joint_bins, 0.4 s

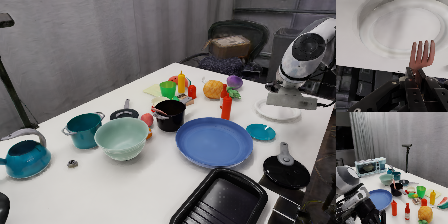R joints -10 12 -13 -141 -99 150 140, 465 -267 95, 23 -66 -71, 94 33 -1, 11. Camera 295 572 492, 57 -63 -53, -76 -65 -4

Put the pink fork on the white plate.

125 140 126 130 105 126 153 1
